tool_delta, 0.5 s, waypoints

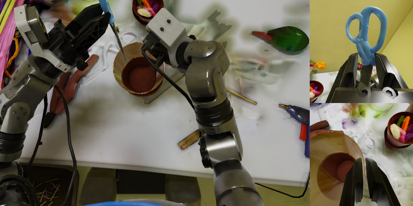R 27 587 200, -59 73 36, 61 10 79, 6. L -57 406 192, 73 -37 57, 33 -54 -77, 26. Camera 704, 6 99 13, 100 -6 0

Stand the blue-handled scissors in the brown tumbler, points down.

R500500500500500500494 L508496512500506501474
